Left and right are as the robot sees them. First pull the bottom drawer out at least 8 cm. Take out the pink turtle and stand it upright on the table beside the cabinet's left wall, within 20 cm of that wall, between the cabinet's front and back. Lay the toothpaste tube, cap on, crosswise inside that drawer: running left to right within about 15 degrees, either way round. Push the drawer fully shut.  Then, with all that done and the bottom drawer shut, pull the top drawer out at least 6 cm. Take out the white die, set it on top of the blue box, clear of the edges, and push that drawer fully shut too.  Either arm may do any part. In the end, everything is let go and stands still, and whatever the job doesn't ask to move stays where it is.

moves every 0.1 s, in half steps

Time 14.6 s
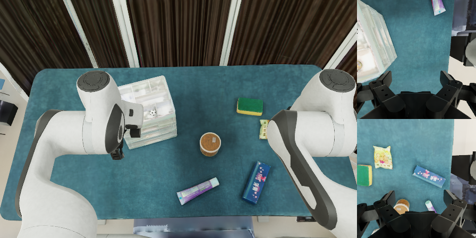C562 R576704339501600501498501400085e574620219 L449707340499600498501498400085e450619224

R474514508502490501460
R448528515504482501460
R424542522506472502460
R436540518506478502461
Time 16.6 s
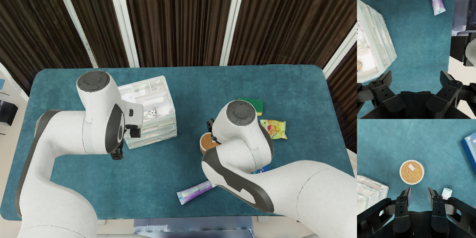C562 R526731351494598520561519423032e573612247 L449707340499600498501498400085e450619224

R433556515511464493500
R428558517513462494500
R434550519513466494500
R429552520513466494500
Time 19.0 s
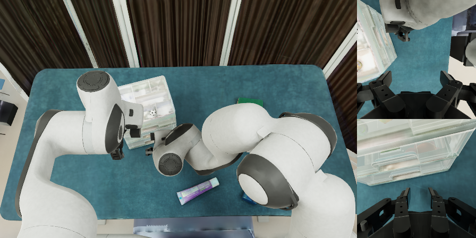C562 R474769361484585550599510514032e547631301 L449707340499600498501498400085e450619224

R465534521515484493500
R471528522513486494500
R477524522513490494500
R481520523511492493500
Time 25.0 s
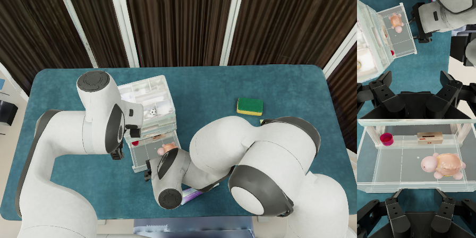C562 R473777344483581556596500529055e542631298 L449707340499600498501498400085e450619224

R506492483506500502507
R504490489504500501507
R503490499504500501507
R501492504502500501507
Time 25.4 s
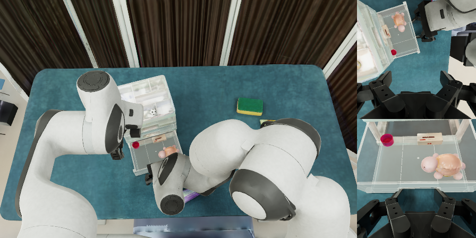C562 R474777341483580557596500529055e542630296 L449707340499600498501498400085e450619224

R499492508502500501507
R499492510502502501507
R499492510502502501507
R499492508502502501507
R499492508502502501507
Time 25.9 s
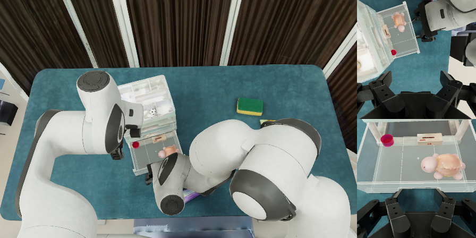C562 R474776341483580557596500529055e542630296 L449707340499600498501498400085e450619224

R499494508500500500507
R500496506500500500507
R501500504500500500507
R501502503500500500507
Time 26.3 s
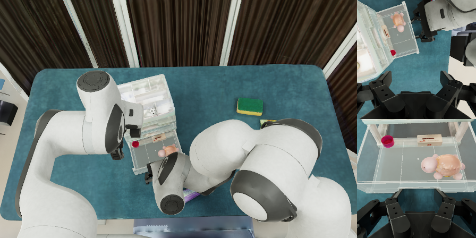C562 R474775342483580558596500529055e542630296 L449707340499600498501498400085e450619224

R501502503500500500507
R501502503500500500507
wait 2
R502502501498500499496
R503502499
R508494490494500498495
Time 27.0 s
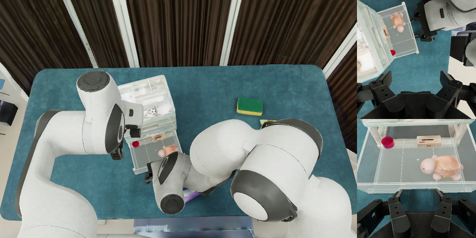C562 R474775342483579558596500528051e543629295 L449707340499600498501498400085e450619224

R511488481491500497500
R516476461483500494500 L516526503502496501460
R521464446475498491500 L530552506502492501460
R523456442475498491500 L542570508504490499460
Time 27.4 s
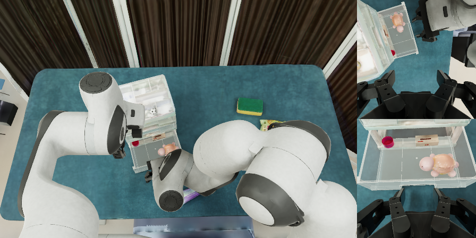C562 R475771341485582554596500527050e545627293 L451709341498600499503499400070e450619224

R536460441473506497506 L552588508503488499463
R549468441471514503506 L556594509503486497472
R554480443471518505500 L554590511503486497480
R559490447470520506500 L553590512503484497489
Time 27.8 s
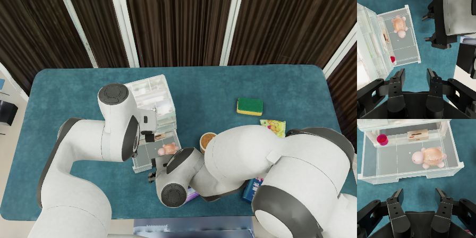C562 R481765336488588547598504519056e551621286 L457721342498600501508501400038e451617230

R562496452470524506500 L554590515503484497500
R558500455472524507500 L552586516503484499500
R560500456472528507500 L551590518503486499500
R564500457469532508500 L551592522501484496500
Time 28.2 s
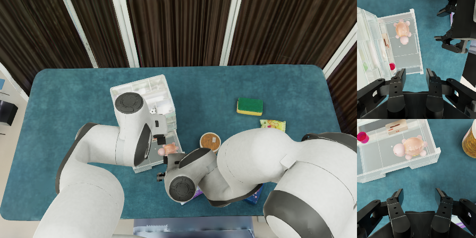C562 R490765332492592538600508502056e555619283 L464732345497600504514504401037e452614239

R549500462476524508500 L541576517501488496500
R551500465475526510500 L538576518501488496500
R553498466475532510500 L538576520501488496500
R557498465473538512500 L539576522501486496500
